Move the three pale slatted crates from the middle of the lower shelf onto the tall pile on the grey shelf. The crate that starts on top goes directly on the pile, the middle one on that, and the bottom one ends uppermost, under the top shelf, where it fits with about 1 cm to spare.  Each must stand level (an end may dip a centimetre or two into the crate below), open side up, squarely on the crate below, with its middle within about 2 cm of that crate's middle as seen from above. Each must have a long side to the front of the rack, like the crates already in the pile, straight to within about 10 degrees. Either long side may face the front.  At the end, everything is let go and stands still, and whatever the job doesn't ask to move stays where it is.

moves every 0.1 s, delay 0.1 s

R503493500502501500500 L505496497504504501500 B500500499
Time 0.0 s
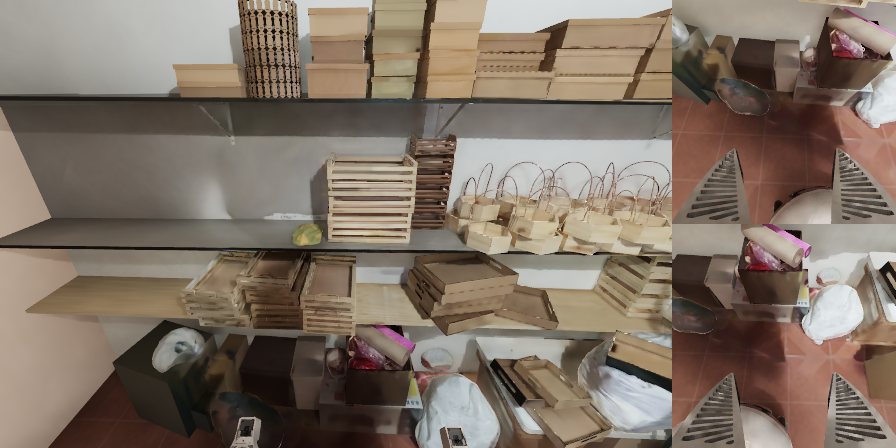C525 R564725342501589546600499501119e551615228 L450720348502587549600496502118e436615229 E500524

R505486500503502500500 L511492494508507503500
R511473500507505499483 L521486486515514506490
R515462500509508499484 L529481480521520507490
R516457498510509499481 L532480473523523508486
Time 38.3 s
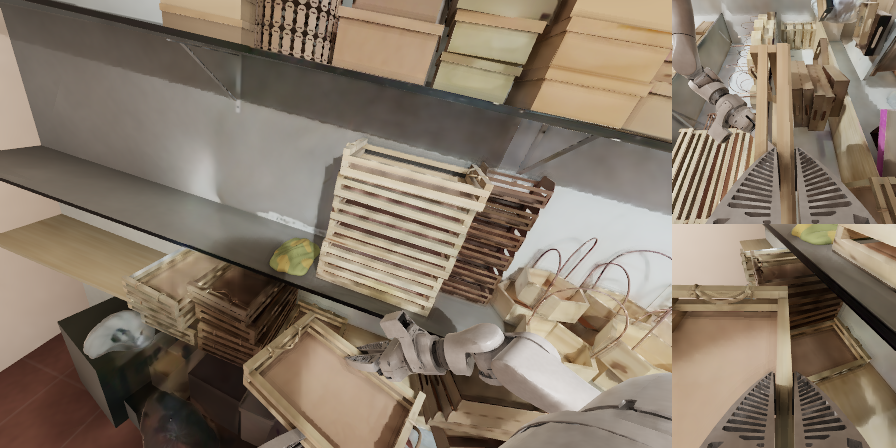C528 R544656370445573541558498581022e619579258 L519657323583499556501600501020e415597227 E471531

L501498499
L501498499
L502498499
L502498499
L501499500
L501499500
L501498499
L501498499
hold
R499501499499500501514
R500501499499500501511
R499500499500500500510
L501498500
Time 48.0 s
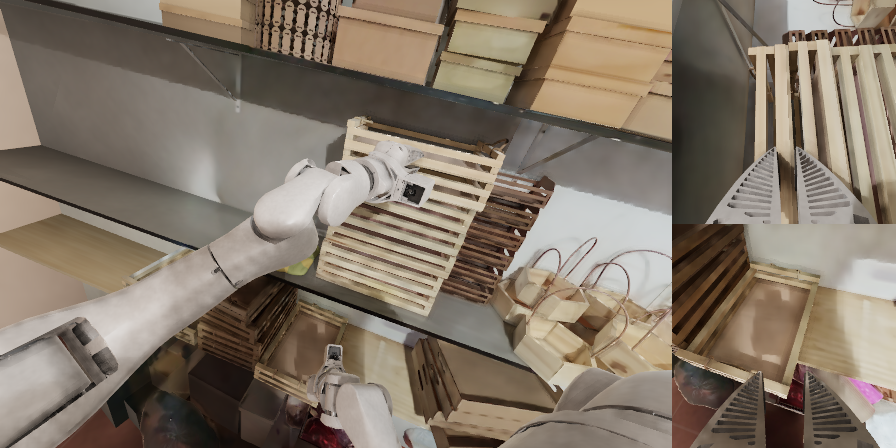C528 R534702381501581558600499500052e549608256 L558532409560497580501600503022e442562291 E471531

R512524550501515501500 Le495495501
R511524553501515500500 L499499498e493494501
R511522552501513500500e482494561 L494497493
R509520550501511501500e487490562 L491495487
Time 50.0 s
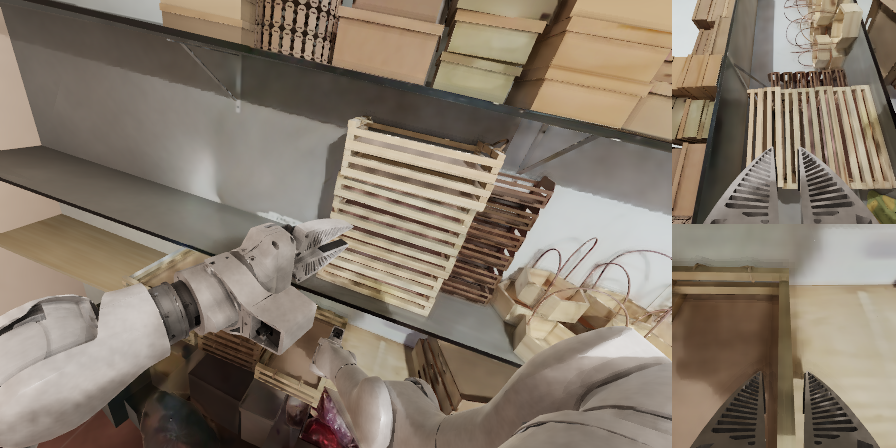C528 R544727417518581556595499470052e535598307 L519555351567498575501600503028e397578235 E471531

L500498499
L501497499
L501498499
L500498499
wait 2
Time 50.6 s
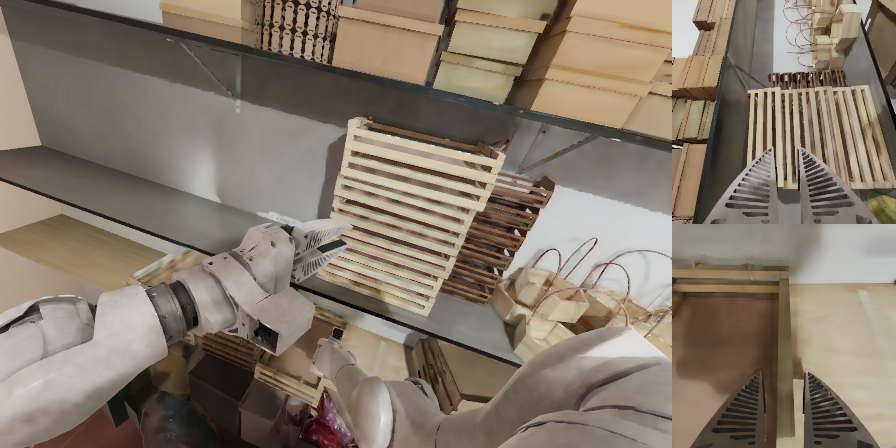C528 R544728416518581556596499471052e535598307 L519555351567497574500600503028e397578235 E471531

hold
hold
R500499500500500500467 L497506496
R500499500500500500467 L494513493500501500500
R500500500500500500467 L487528486499503500500
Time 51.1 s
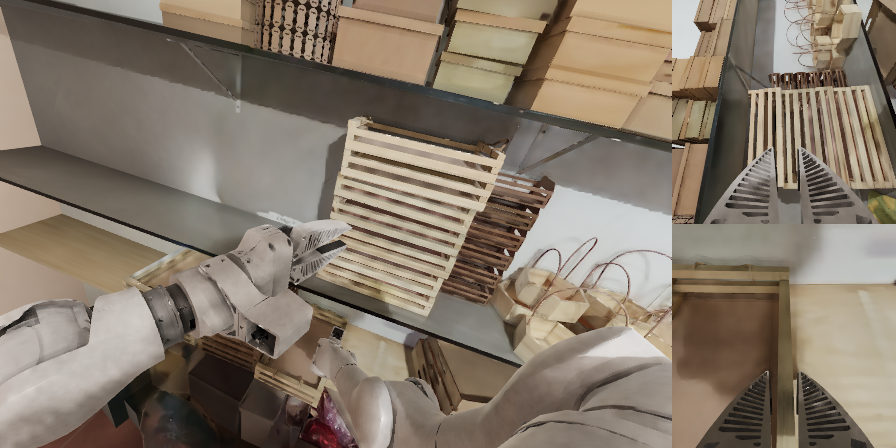C528 R544728416518581556596499471028e535598307 L518555349567497574501600504028e396577232 E471531

R500501499500500500478 L481540482499504500500
R500500499500500500479 L477550480498503501500
R500500499500500500479 L476553479498503501500
R500498497 L476553478498504501500
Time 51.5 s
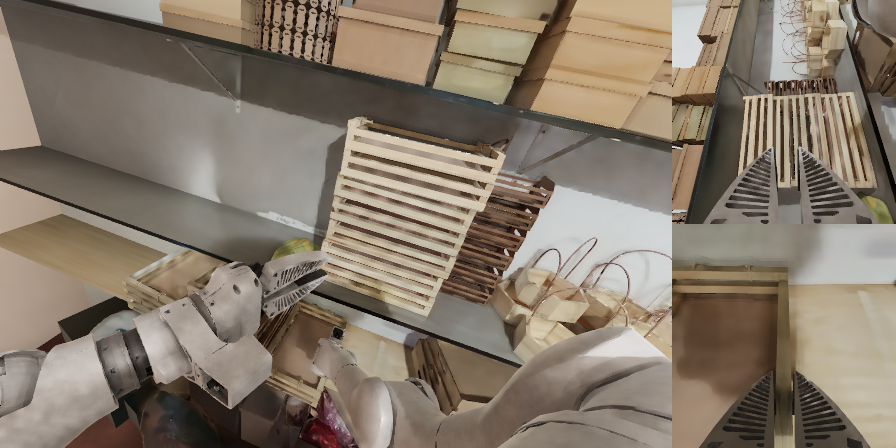C528 R544727416518581556596499471023e535598306 L511568342571495570503600504028e391569220 E471531

R499495495 L476552479498504501500
R500489486501499500490 L476551479499503501500
R500484477501498500490 L477551478499503501500
R505482460500493500490 L477550477498504501500
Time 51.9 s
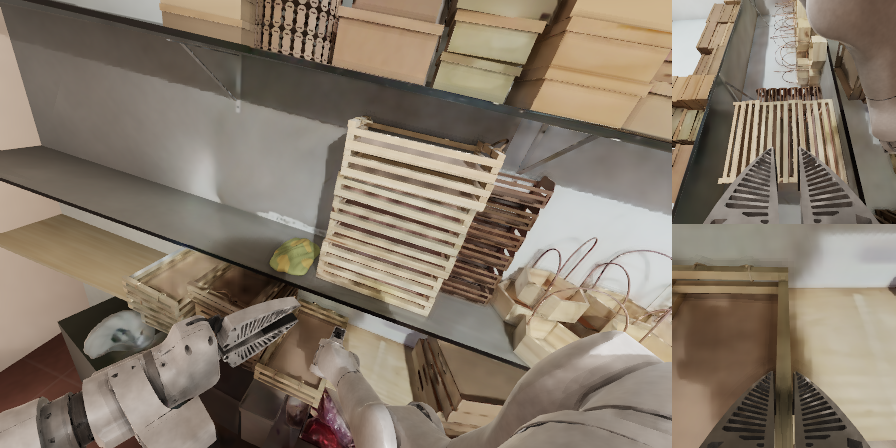C528 R545724414518581557596499472023e537602297 L502586333575495566503600504028e389563213 E471531

R509481449499489501490 L477549477498504501500
R514481440499487500490 L481550480499504501500e506510492
R516481437499485500490 L485550482499503501500e508518494
R517478441499483500490 L497551484498502500500
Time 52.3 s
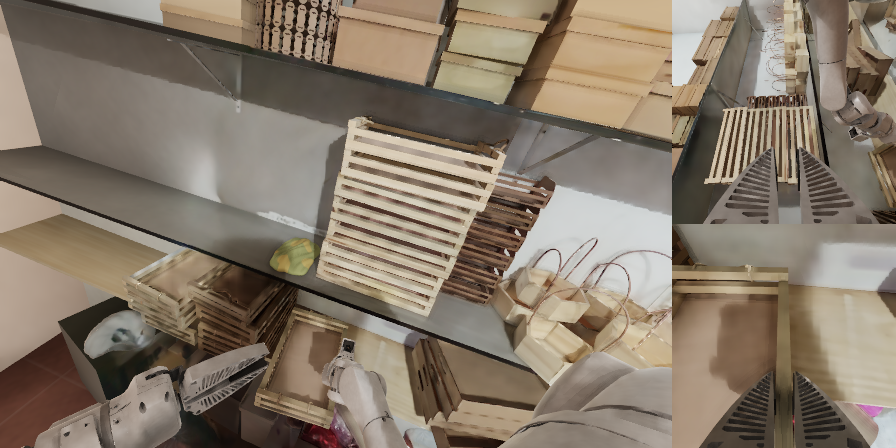C528 R549715395509581559599499487023e549609270 L494605324579496562502600503028e390564210 E471531

R517475444500482499490 L504550488499502500500
R514468454500478500490 L507549491
R512463461499474500490 L508548493500502500500
R515458469500472499490 L509548493
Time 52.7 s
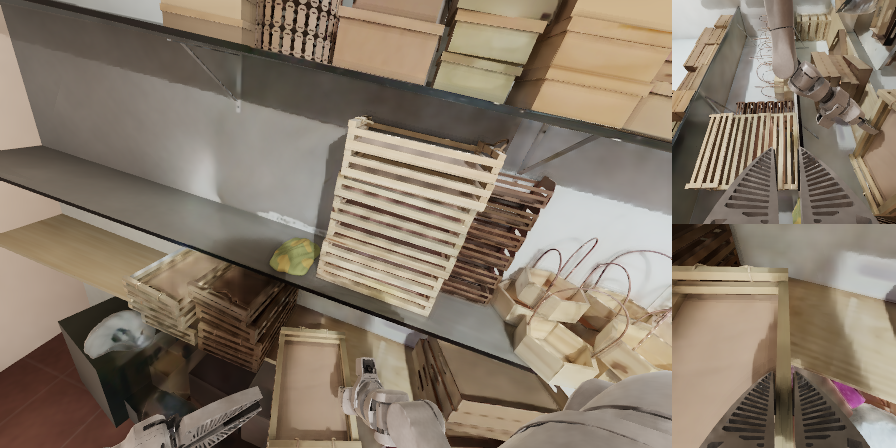C528 R554703376491581558599500515023e573606250 L496625318580497559502600502028e394574211 E471531

R512457470500471499490 L508547494500501500500
R503453477500472499490 L508548494500502500500
R494448484500474499490 L507548495
R485442491500475500490 L507543496
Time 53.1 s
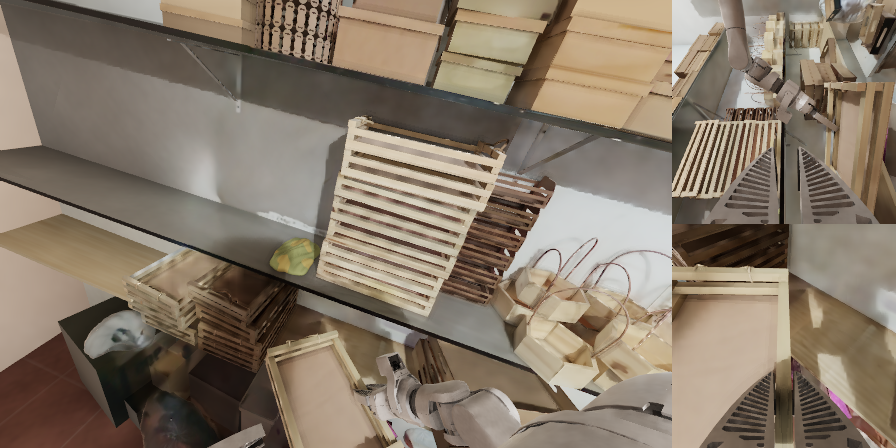C528 R558685368471581551586499551023e600594247 L499645314582497557503600502028e401584216 E471531

R481441494500475500490 L507540496500501501500
R480446496500477500490 L504527499
R482453496500480500490 L501514502
R487470496499487500490 L500506502
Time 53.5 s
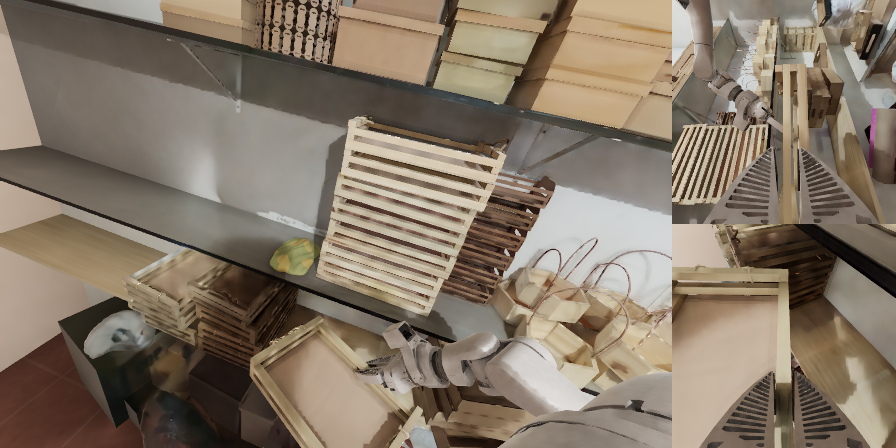C528 R552662367456581540565499576023e616583256 L501658312583497556503600501028e407591221 E471531

R491485496499493500490 L500503501
R494494496e500500502
R495497497e498503499
R496498499
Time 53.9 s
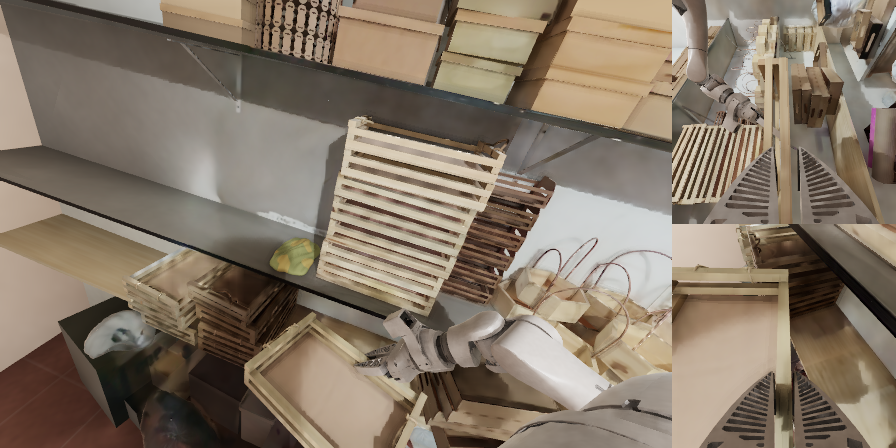C528 R551656366453581535559499581023e619579261 L502658312583497556503600501028e407591222 E471531

R496498498
R496499498
R496499498
R497499498
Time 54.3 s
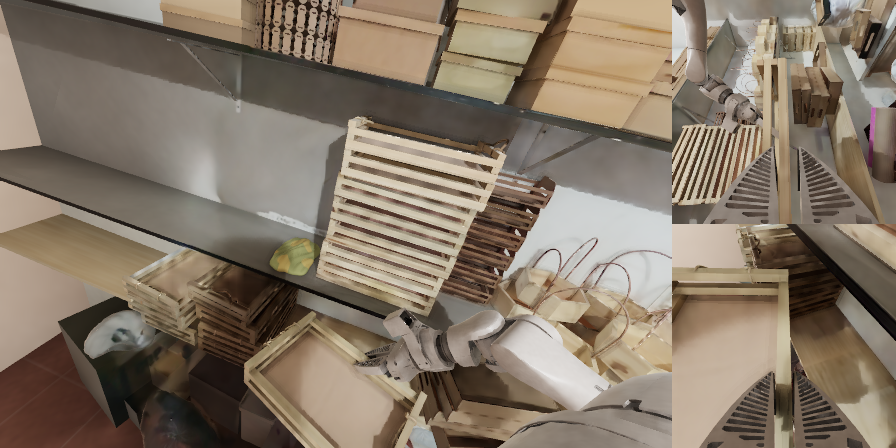C528 R550656367453581535558499581023e619580261 L502659313583497556502600502028e407591222 E471531

R498500499
hold
hold
hold
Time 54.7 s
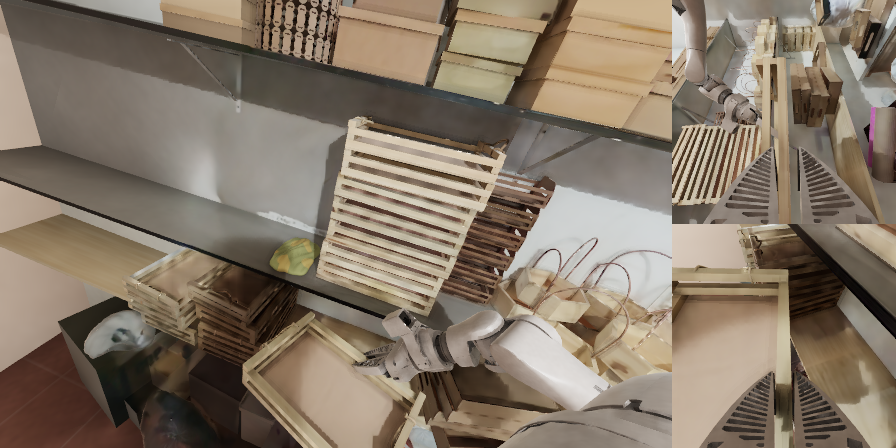C528 R549656366453581535558499581023e619580261 L502659313583497556502600502028e408592222 E471531

hold
L506499503500501499504
L511499506
L520496512
L527496515498501499500
L525494514
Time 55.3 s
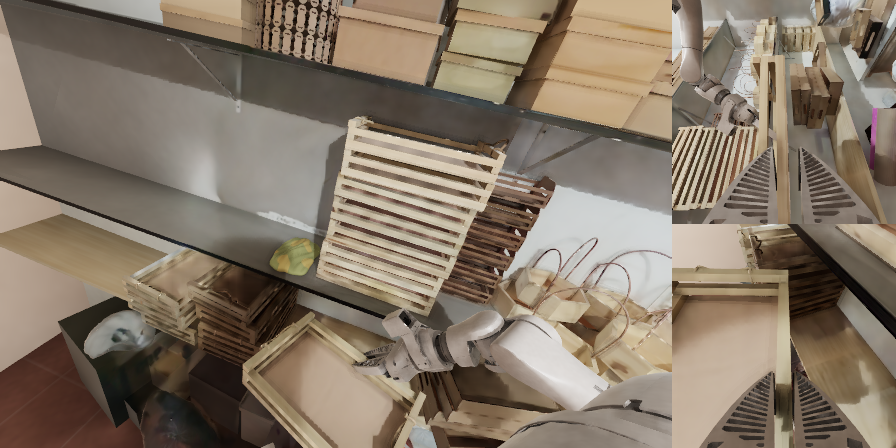C528 R549656366453581535558499581023e619580261 L507659316583498555502600501030e410593224 E471531

L520493511
L516495509
L514496508
L513497508500500499495
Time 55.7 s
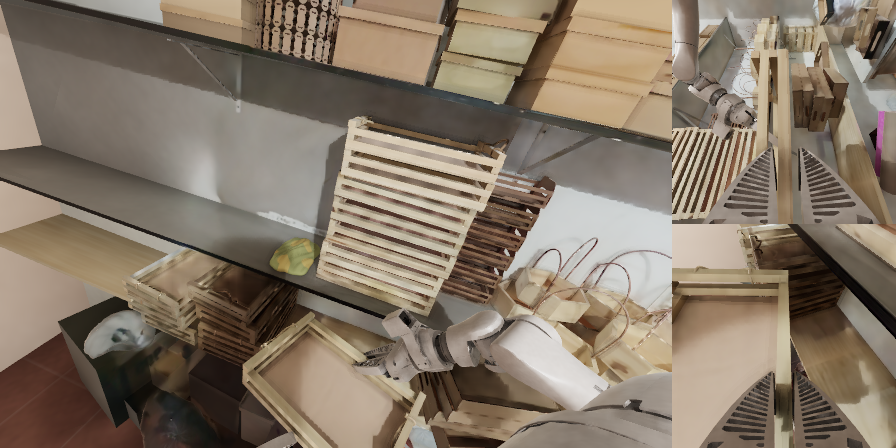C528 R549656366453581535558499581023e619580261 L514658320584497555503600500030e413595227 E471531

L511498509500500500495
L508498507500500500485
L504498504500500499489
L502499502500499499480
